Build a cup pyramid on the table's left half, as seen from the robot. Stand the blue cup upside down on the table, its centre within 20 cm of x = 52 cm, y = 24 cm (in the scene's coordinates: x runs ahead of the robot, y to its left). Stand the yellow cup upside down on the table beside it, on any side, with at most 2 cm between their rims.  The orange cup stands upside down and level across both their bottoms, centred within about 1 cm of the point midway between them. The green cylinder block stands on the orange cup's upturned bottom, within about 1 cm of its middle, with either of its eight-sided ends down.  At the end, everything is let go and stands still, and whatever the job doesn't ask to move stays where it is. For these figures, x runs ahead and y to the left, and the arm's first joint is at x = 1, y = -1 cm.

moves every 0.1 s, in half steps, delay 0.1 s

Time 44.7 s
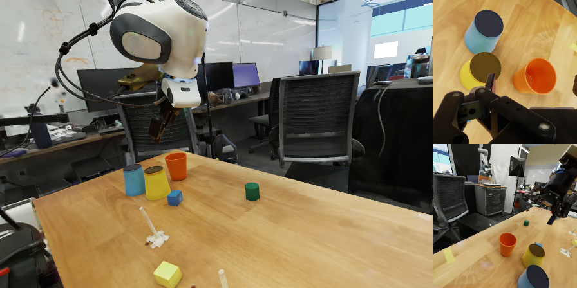C517 R454534412468582547527460588088e394424319

R465472533488460400500
R469488541484460401500
R475500541481464411500
R479502535486472434500
R485504529486478446500
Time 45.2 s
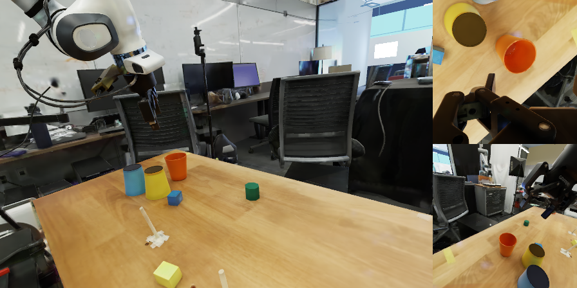C517 R449532421513592536481466592088e381419314

R493502522488482454500
R499518522486484454500
R495538526488484458500
R493558530486484458500
R497564530487484460500
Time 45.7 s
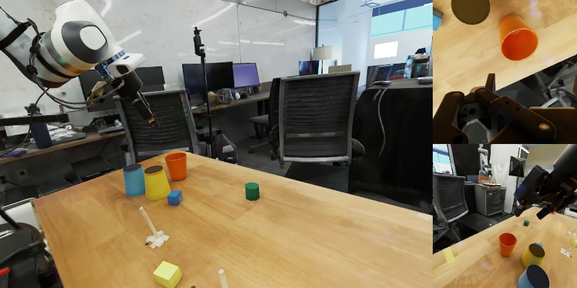C517 R447535424536588531463483591088e382420317

R507598532487486462500
R519628535487488462500
R535630537489492472500
R549620540491496480500
R549574540495498486500
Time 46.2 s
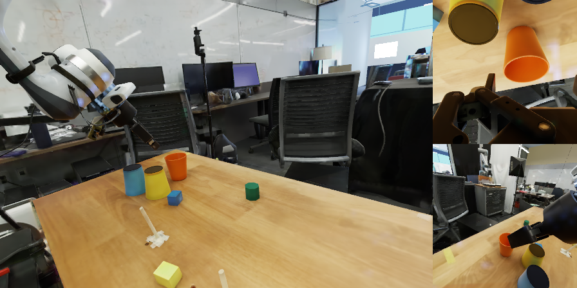C517 R445556426548583528454497589088e387425328

R543534534498500488500
R533506529500498488500
R525492521500498490500
R523490515500498490500
R520492511500500490500
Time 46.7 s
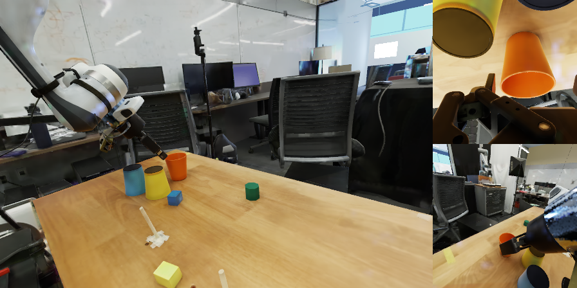C517 R448561429549583527454498589088e390430336

R518496509500500492500
R510500508
R506502504
R502504502
R502502500
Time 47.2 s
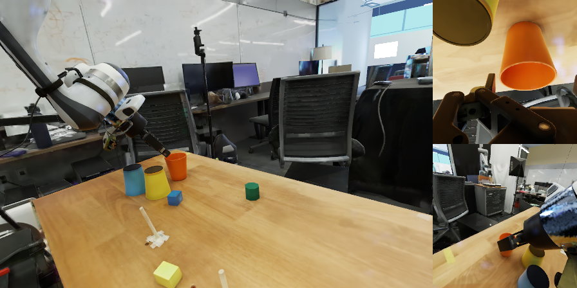C517 R451560430552581527454500589088e390431337

hold
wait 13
R506522506
R514544513
R529566523
R539584533
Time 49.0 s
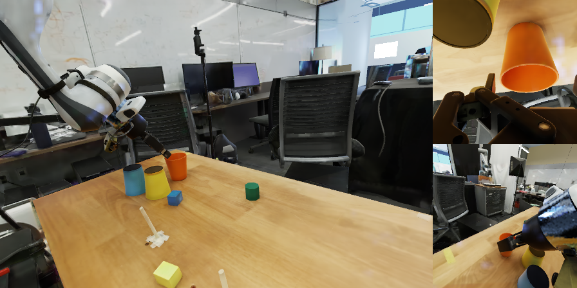C517 R452563431553580527454501589088e391433339

R541582537
R537572537
R527550525
R520530513
R512516508
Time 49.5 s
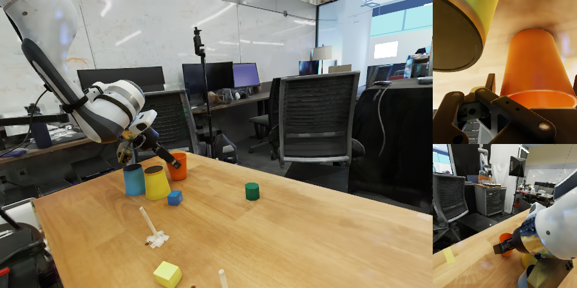C517 R458573433554580525455502589088e395439346

R506508508
R500508508502498504460
R498508508502498504460
R496508508502498504460
R496508508502498504460
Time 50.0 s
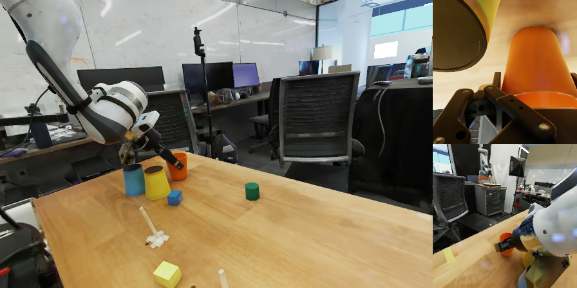C517 R459573433554580526455502589075e396440346

R502488506507502514460
R508466504511506522460
R518454499515516537490
R520452497515516535490
R520446491518520543490
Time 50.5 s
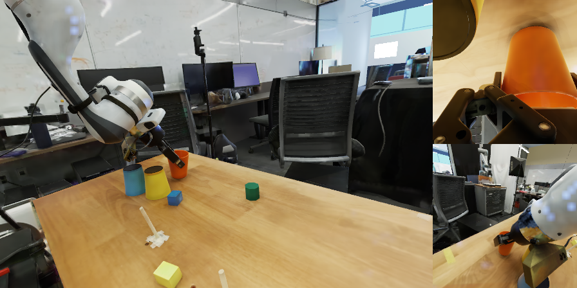C517 R462569436542586530463486592075e402440342

R509454486515518537490
R505462480516522549490
R497472478512518542490
R501474476512524556490
R505486474510530568490
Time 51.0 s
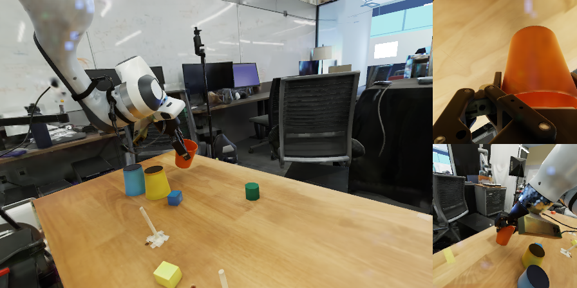C517 R468563436524590536482468593075e413440331

R507494480511536584490
R514502487509538592490
R516508499509538596490
R513518514508538600490
R507526522506536602490
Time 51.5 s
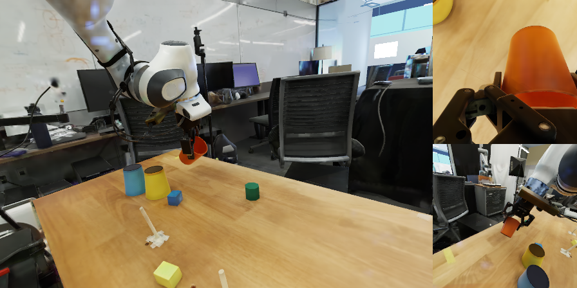C517 R475561429489591539528465589075e428447318

R503540528504534602490
R501550532500532600490
R497552534499526586490
R493552532497518570490
R485544533498510552490
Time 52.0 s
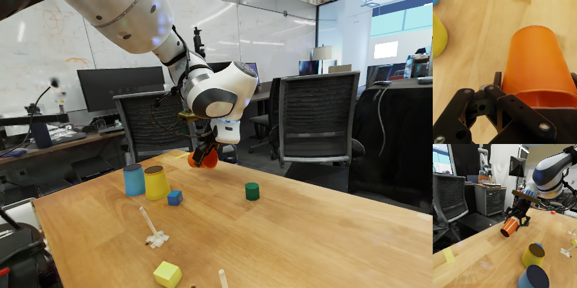C517 R482573428453575546561491578075e441468316

R477532535497504538490
R473518533499500526490
R471508529499496518490
R469500523499496514490
R469502519498494512490
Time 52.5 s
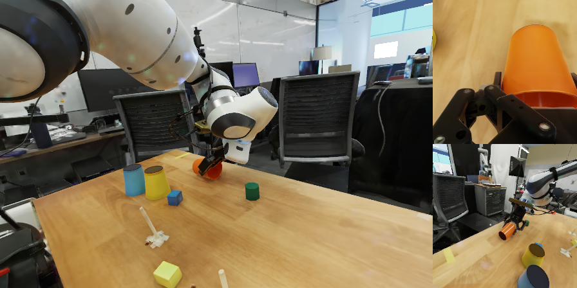C517 R483578430447570548565497576075e445479318

R467502517498494510490
R467502515498494510490
R465502515498494510514
R464502513498494510514
R464502513498494510514
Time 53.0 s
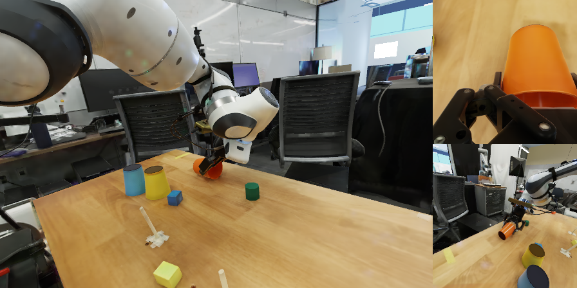C517 R483578431447570547565497576080e445480319

R465500515500494510508
R476486511492494496500
R494474502483494481500
R504468494468496459500
R510468488454496440500
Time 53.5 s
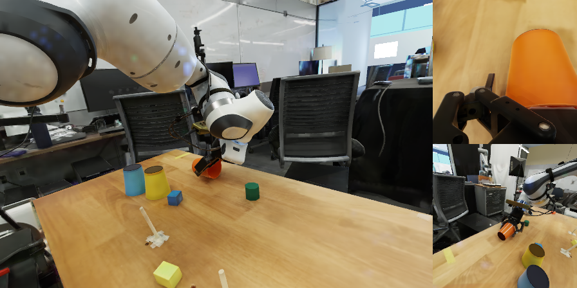C517 R480579433447573543563500578088e441477325

R503472486445496426500
R493476484441496422500
R489484478441496420500
R491490472443498420500
R497498468445498422500
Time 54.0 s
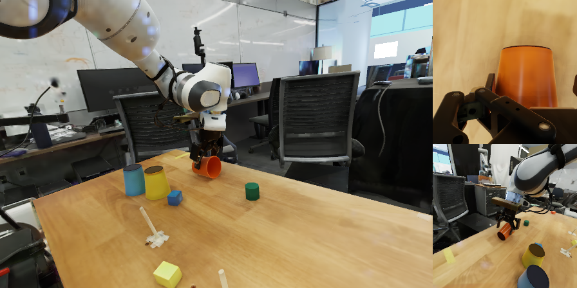C517 R480577437486598511560500580088e427464340

R499504468447498424500
R503510470447496426500
R503514470447496430500
R505516464454498442500
R511520468462498451500
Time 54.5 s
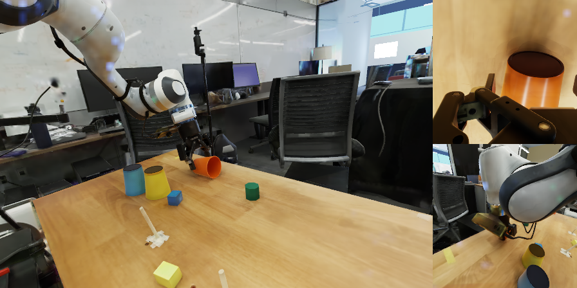C517 R478578435531593478559500581088e410461355

R519518473477498469500
R525516477485498483500
R525512479492500492500
R523506479494500496500
R517506481
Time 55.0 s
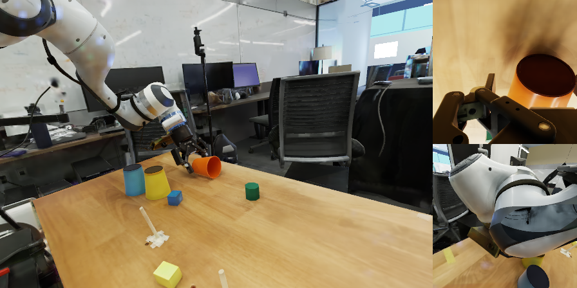C517 R479580434543585470559499581088e404463361

R511508484
R507510486
R504508490
R500506494
R496502498
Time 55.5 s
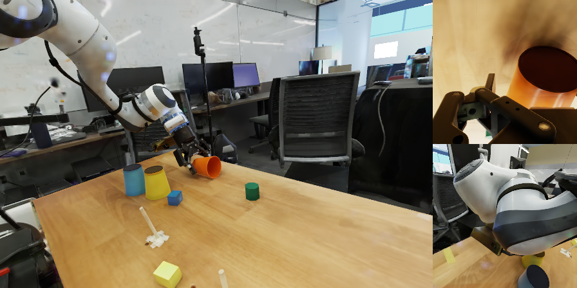C517 R481581431544584468558500581088e405464361

R494500502
R494498502
R496498500
hold
hold
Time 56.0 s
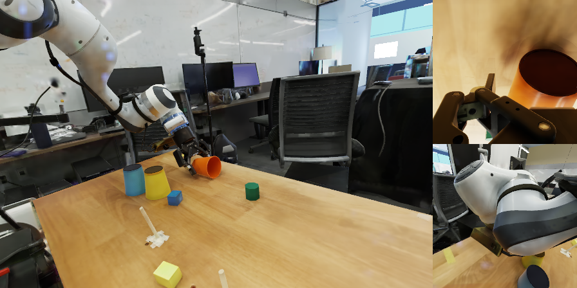C517 R480581432543584469558500581088e405464360

hold
hold
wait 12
R498500498500500500460
R498500498500500500460
R498500498500500500460
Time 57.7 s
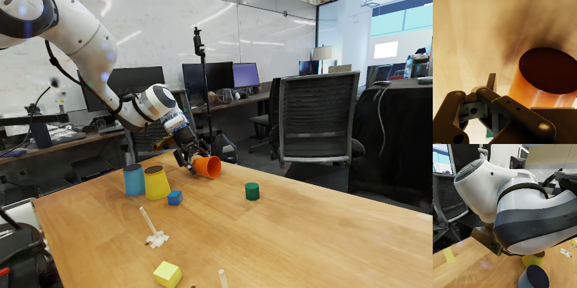C517 R480581432543584468558500581071e405463360

R498500500500500500460
R490474496504500504460
R482446495508500508460
R459404485517500517460
R439372478525500527490
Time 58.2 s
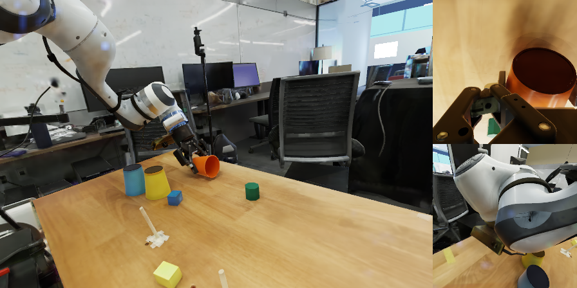C517 R479576431542585470559500581066e404458356

R421354469533498535490
R411346461537498539490
R402358456542498543490
R398370454546498546490
R402404456554498552490
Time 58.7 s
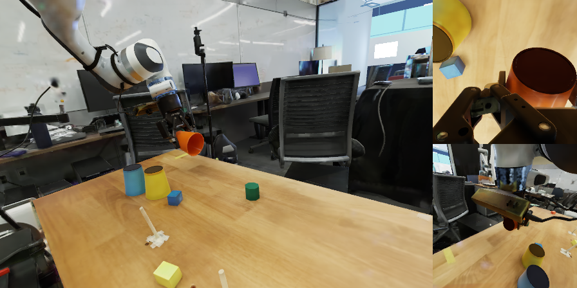C517 R464549427521597488561497580066e399437339

R410428459558498556490
R425460463562500558490
R435480468564502558490
R443492474564504556490
R449494480564504556490
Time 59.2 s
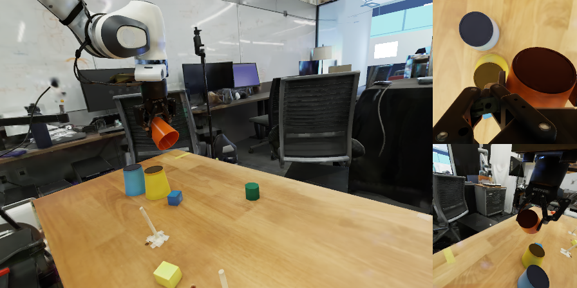C517 R444541419476594526563495577066e394425321

R455496486562506554490
R456494488562504556490
R460496491560504556490
R466498495560504558490
R480510503554506548490
